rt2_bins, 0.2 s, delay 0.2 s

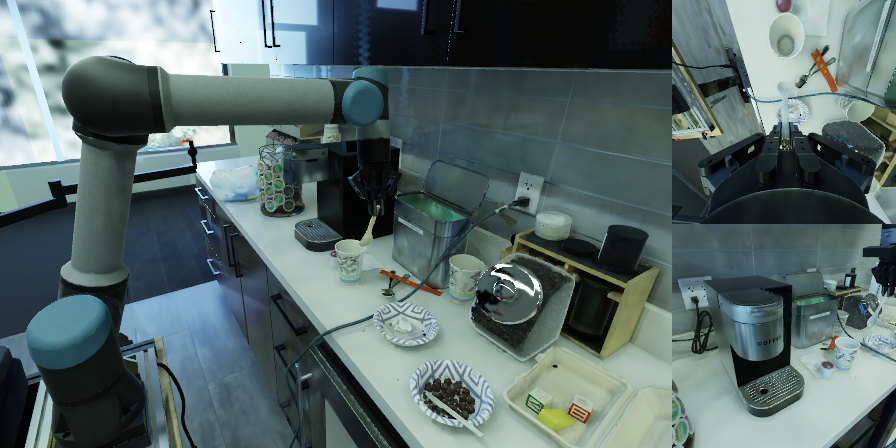R 622 -4 288, -5 -23 -97, 99 -13 -2, 11. Camera 154 -648 599, 45 80 -41, 87 -49 0

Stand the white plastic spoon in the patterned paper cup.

0 129 139 128 123 128 127 255
